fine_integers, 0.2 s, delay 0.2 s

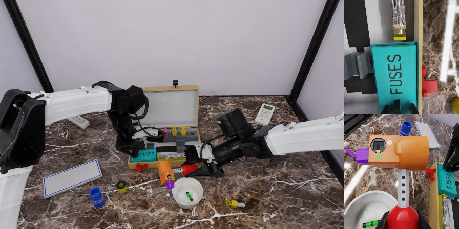R 242 -41 103, -7 85 -53, 93 25 27, 30. L 352 132 55, 0 -16 -99, -100 -4 1, 25. Camera -169 -1 663, 76 0 -65, 0 -100 -1
24223,-4148,10331,-12692,-19377,-10155,2986,35187,13243,5471,21825,-20893,1632,2462

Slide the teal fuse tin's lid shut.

24293,-4684,10323,-12963,-19255,-10005,1738,35449,13401,6950,21820,-20810,1869,2508
